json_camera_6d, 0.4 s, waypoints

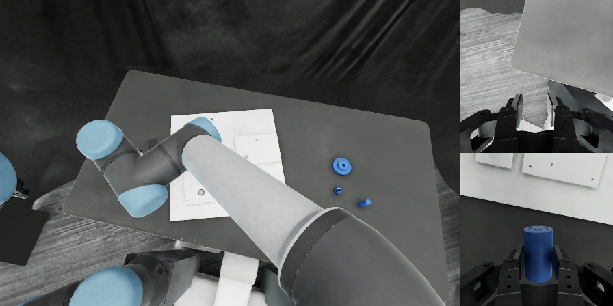R -243 81 691, 0 38 93, 28 89 -36, 30. L -468 86 494, 0 38 93, 100 -8 4, 29. Camera 758, 0 -37 -93
{"right": {"position": [-0.243, 0.081, 0.691], "rotation": [0.960, -0.258, 0.107, 0.279, 0.890, -0.360], "gripper": 0.030}, "left": {"position": [-0.468, 0.086, 0.494], "rotation": [-0.089, -0.923, 0.375, 0.996, -0.081, 0.036], "gripper": 0.029}}

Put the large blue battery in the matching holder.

{"right": {"position": [-0.133, 0.060, 0.702], "rotation": [0.689, -0.671, 0.274, 0.725, 0.638, -0.260], "gripper": 0.000}, "left": {"position": [-0.468, 0.086, 0.494], "rotation": [-0.089, -0.923, 0.375, 0.996, -0.081, 0.037], "gripper": 0.029}}
